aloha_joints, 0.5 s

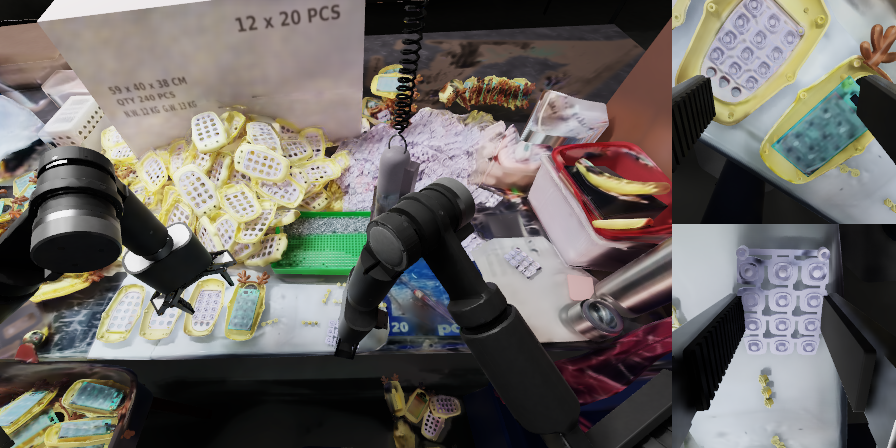R joints -57 99 57 -84 19 109 137, 427 -18 15, 2 16 -99, -99 11 -1, 42. L joints -126 -84 144 -104 -33 116 -105, 474 226 61, 5 1 -100, 67 -75 3, 73. Camera 262 -34 597, 57 5 -82, 4 -100 -4
[-2.190, -1.462, 2.513, -1.815, -0.567, 2.032, -1.837, 0.98, -0.992, 1.734, 0.994, -1.470, 0.325, 1.910, 2.388, 0.56]

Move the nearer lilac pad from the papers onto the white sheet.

[-2.190, -1.462, 2.513, -1.815, -0.567, 2.032, -1.837, 1.00, -0.993, 1.734, 0.995, -1.470, 0.326, 1.909, 2.388, 0.75]
